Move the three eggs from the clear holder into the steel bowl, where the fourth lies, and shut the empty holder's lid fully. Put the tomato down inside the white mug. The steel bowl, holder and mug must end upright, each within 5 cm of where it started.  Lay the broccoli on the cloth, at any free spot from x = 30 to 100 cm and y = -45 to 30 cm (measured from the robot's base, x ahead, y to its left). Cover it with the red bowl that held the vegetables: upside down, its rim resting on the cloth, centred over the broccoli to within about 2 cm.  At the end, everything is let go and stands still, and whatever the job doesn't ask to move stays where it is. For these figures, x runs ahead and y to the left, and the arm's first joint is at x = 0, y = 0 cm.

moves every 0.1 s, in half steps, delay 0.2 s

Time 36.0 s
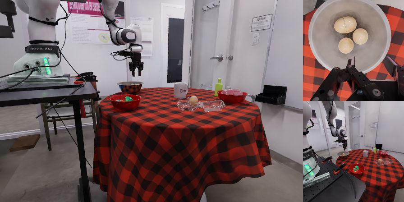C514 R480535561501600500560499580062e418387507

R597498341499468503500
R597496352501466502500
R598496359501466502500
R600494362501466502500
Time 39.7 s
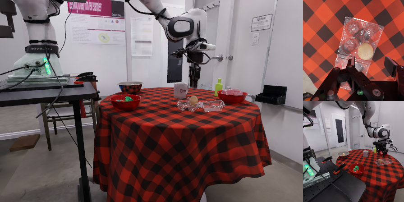C514 R557539457500600500502500600062e456412459

R516588501
R518578500
R520556499
R522538500502502495500
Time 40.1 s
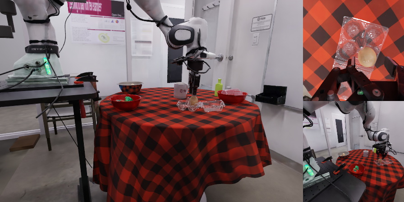C514 R557550457497600499502501600062e458419459

R521522501501502493500
R519512501501502493500
R516508501502502495460
R514506502502502495460
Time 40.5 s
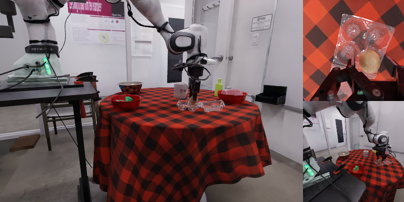C514 R557555457497600499502501600062e459424459

R512508501502502495460
R510508502500502496460
R505508502501502497460
R504508503501502497460
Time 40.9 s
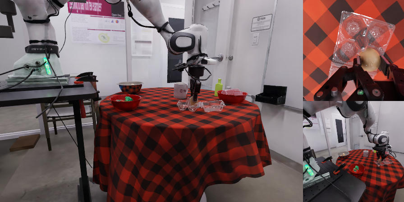C514 R559555457499600500502500600042e459425459

R499496503499502498460
R494484501
R489456501
R486428503
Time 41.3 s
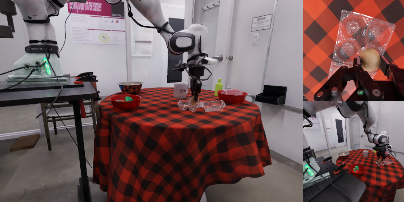C514 R560555457500600500502500600042e459425459

R482384505
R475348508
R442338539501502506490
R406344571500504509490
